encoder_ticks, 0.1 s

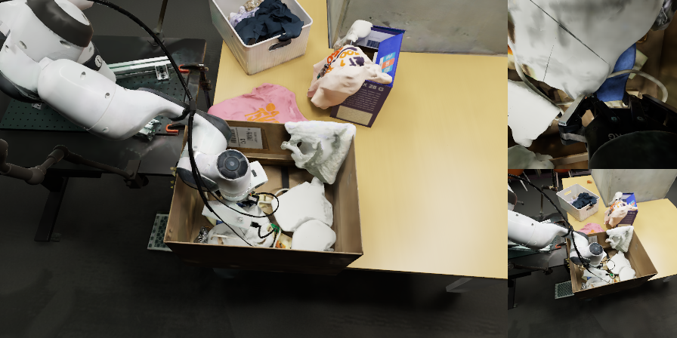R joints -68 63 37 -95 -43 136 -89, 524 -334 38, -3 13 -99, -97 22 6, 57. Camera 621 -731 1046, -5 46 -89, 99 10 0
1272,2763,2468,965,1560,3591,1035,57

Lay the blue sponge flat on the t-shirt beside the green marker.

1216,2782,2523,983,1630,3540,953,17
